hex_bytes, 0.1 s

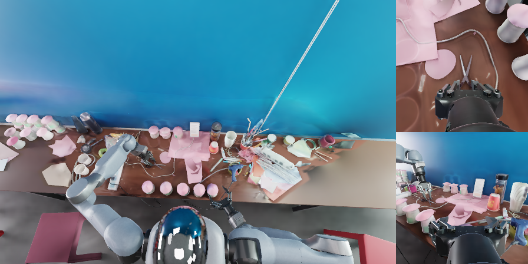R 113 1133 226, -46 34 82, 87 0 49, 94. L -308 1260 437, 36 93 -12, -31 0 -95, 31. Camera 1277, 1 88 48, 100 -1 0

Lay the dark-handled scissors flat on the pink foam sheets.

8008008008008008001687F47FE812800800800B61
